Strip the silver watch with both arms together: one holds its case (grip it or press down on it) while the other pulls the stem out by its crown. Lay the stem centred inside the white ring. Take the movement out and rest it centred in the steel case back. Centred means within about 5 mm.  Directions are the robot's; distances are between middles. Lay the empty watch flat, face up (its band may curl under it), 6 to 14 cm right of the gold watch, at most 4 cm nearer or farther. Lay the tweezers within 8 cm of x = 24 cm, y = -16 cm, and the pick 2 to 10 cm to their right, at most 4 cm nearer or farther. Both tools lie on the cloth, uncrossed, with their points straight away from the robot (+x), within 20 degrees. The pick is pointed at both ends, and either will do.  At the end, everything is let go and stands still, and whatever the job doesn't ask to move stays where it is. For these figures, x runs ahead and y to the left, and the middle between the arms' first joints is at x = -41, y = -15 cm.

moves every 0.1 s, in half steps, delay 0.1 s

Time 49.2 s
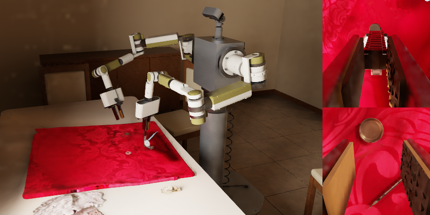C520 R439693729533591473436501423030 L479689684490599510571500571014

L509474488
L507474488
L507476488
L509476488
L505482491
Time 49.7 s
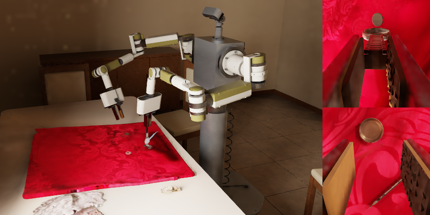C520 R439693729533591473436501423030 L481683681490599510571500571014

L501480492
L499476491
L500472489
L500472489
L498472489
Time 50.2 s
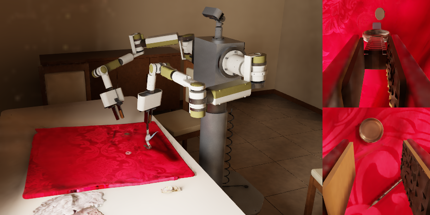C520 R439693729533591473436501423030 L481677678490599510570500571014

L500474489
L500474489
L498484493
L498482493
L500476494
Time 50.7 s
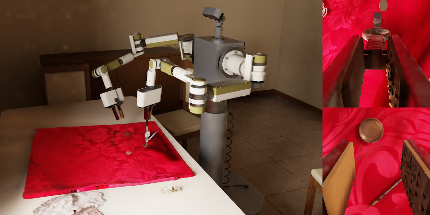C520 R439693729533591473436501423030 L481671676490599510570500571014

L497472490
L498474489
L498474489
L500482494
L500482494
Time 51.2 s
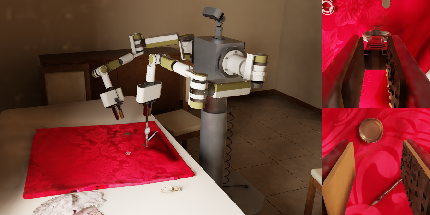C520 R439693729533591473436501423030 L481665674490599510570500571014

L499476491
L496476492
L498488495
hold
hold
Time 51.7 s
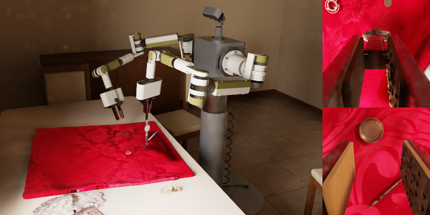C520 R439693729533591473436501423030 L481661673490599510570500571014

hold
hold
hold
hold
hold
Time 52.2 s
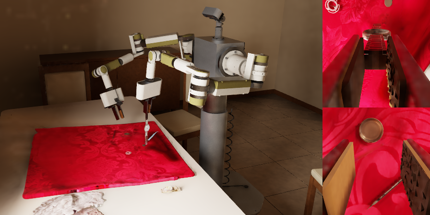C520 R439693729533591473436501423030 L481661673490599510570500571014

hold
hold
hold
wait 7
L499500497
L495502485497506501490
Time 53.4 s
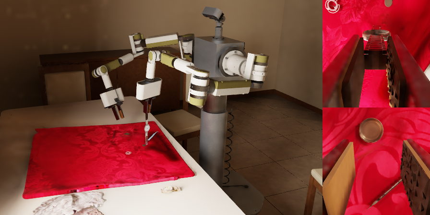C520 R439693729533591473436501423030 L481661672490599510570500571014

L492504469492512504490
L487508455489516507490
L483510441489520507490
L483512428487524508490
L482512415482526508490
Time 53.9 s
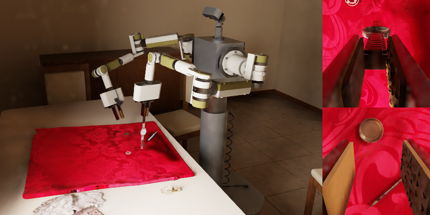C520 R439693729533591473436501423030 L477663659485599502581511557014

L485512405480530508490
L486512397476532506490
L489512390475532504490
L494512387474534501490
L500510383470534500490
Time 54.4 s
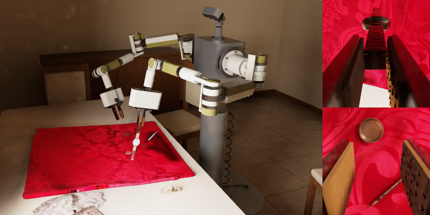C520 R439693729533591473436501423030 L473665632478597486594525524014

L504510382468534499490
L510508383470534495490
L516506385469530493490
L519502390469528491490
L522502397472528490490
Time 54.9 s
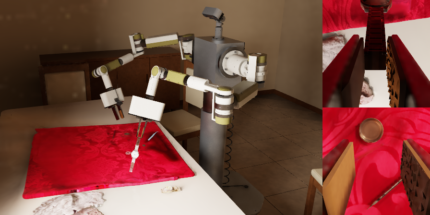C520 R439693729533591473436501423030 L476667602475591466597521486014

L522500404472526488490
L525498413475522487490
L525496426479518488490
L523496436481516489490
L518496449484512492490
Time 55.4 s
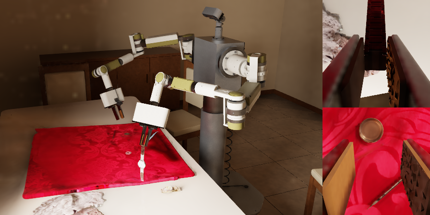C520 R439693729533591473436501423030 L482666581476584452592505462014

L514498462489508494490
L510500478493504495490
L503500491
hold
hold
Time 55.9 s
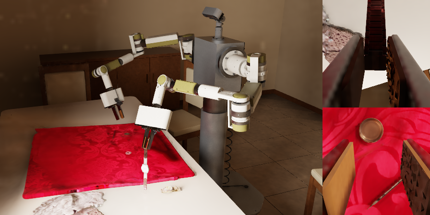C520 R439693729533591473436501423030 L484665576476582448591500459014

hold
hold
hold
hold
hold
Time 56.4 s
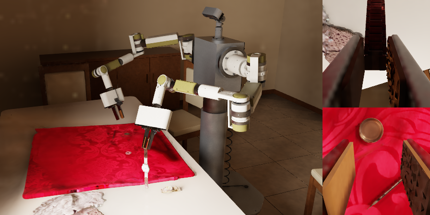C520 R439693729533591473436501423030 L484665576476582448591500459014

hold
hold
hold
hold
hold
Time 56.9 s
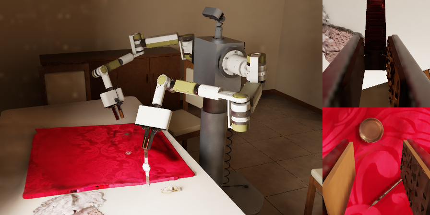C520 R439693729533591473436501423030 L484665576476582448591500459014

hold
hold
hold
L505506510
L508514518
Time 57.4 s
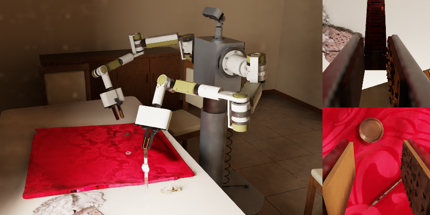C520 R439693729533591473436501423030 L484666576477582448591500459014

L510518520
L505512515
L505512515
L508516518
L509520522
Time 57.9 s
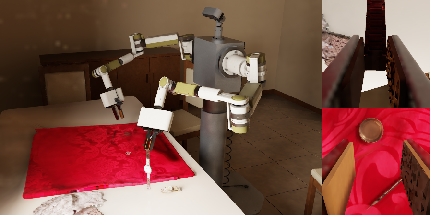C520 R439693729533591473436501423030 L486670580477582447591500459014

L509518522
L509518522
L510518520497502501490
L506512513
L506512513
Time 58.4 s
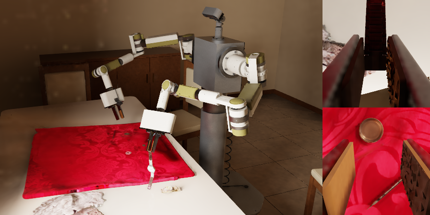C520 R439693729533591473436501423030 L488674585476581447591499458014

L508516518
L510520520
L510518520497500501490
L509518522
L509520522
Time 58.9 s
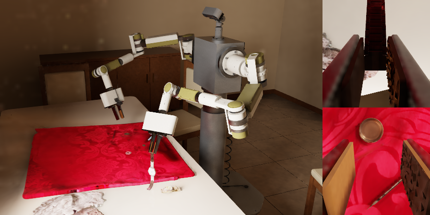C520 R439693729533591473436501423030 L491678590475580446591500458014

L510520520
L510518520497500501490
L505512515
L505514515
L507516515497500501490
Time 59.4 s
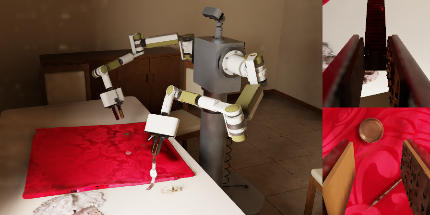C520 R439693729533591473436501423030 L492682594475579445591500458014

L508520520496500501490
L508522520496500501490
L510520520497500503490
L510520520497500503490
L510522520496500501490
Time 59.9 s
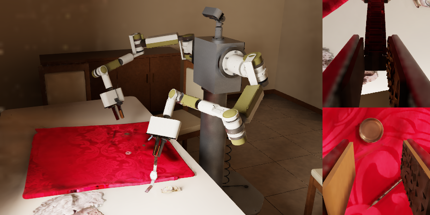C520 R439693729533591473436501423030 L495687599473577442591500459014

L509522522496500501490
L505514515
L505514515
L507516517497500501490
L508520520
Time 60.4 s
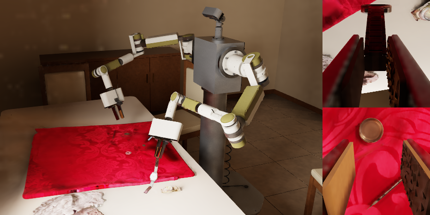C520 R439693729533591473436501423030 L496691603473575439591499458014

L510522520497500501490
L510520520495500502490
L510522520
L510522520497500501490
L508520520
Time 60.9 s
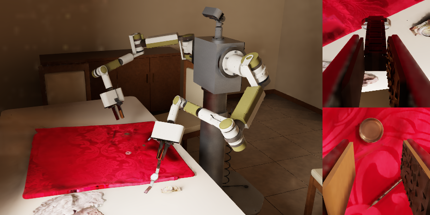C520 R439693729533591473436501423030 L499696608472572437591500459014

L505514515
L505514515497500501490
L507518517
L510522520
L510520520497500501490
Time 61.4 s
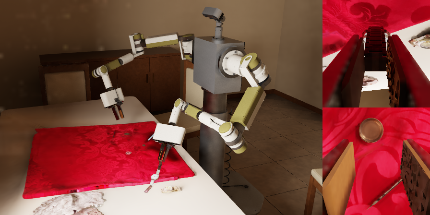C520 R439693729533591473436501423030 L500701612471571436591500459014

L510520520
L510522520
L508520520497500501490
L505514515
L507516515
